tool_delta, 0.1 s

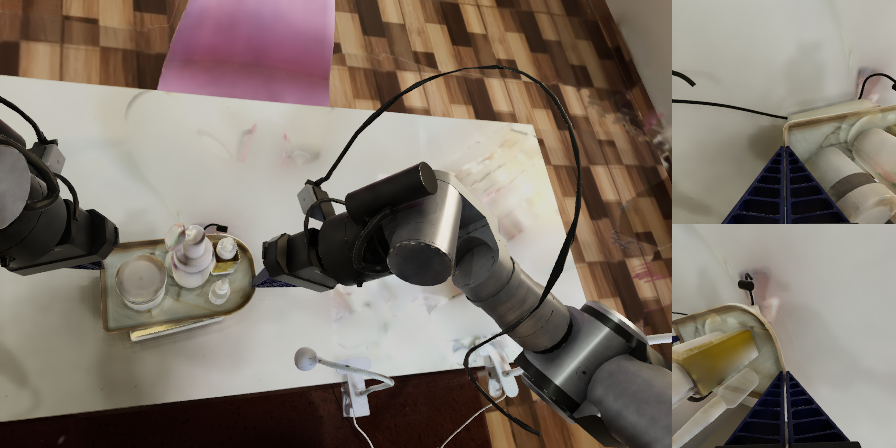R 107 657 175, -50 87 2, 87 50 -2, 4. L -104 656 181, 30 95 10, 92 -32 22, 4. Camera 716, 30 88 37, 95 -32 0

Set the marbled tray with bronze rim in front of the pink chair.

R522517491500500499496 L514523508500500500496
